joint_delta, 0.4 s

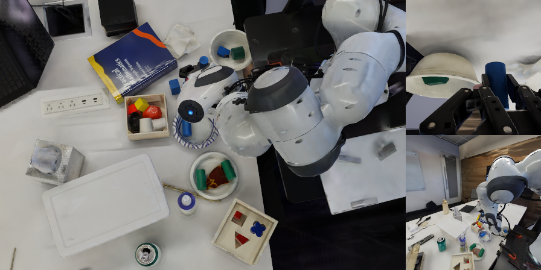R joints 46 65 -41 -139 2 166 122, 344 -202 73, -24 -65 -72, 94 -34 -1, 29. Camera 472 389 1379, -6 -27 -96, -98 21 0

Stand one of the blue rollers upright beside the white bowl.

R478561526545503516526471
